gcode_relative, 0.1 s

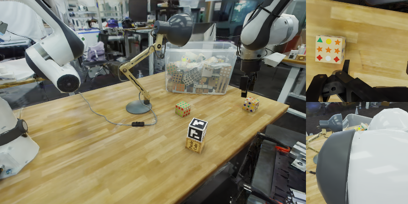R 296 -291 123, -16 0 -99, 13 99 -2, 88. Camera 241 478 452, 56 -66 -50, -77 -63 -2

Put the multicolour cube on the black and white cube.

G91 G1 X-3.8 Y-13.5 Z-1.8 A-0.3 B-1.1 C-0.9 S88.0
